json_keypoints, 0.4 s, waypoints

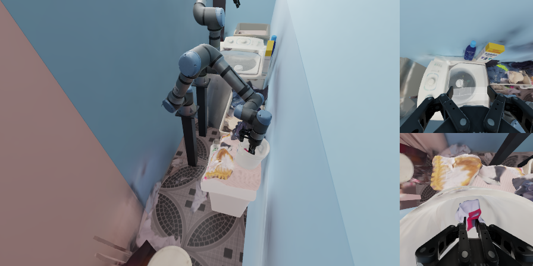R 532 -601 820, -8 -4 -100, 0 100 -4, 25. L 266 589 1343, 47 -2 -88, -2 -100 1, 88. Camera 440 -1329 1738, -20 66 -73, 97 26 -4
{"right": {"points": [541.0, -596.9, 939.8, 531.6, -623.8, 821.0, 531.6, -578.5, 819.4]}, "left": {"points": [209.7, 590.9, 1449.1, 265.0, 534.9, 1343.7, 266.7, 642.4, 1342.4]}}

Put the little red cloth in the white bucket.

{"right": {"points": [542.0, -597.7, 943.3, 532.9, -612.2, 824.1, 532.9, -592.0, 823.4]}}
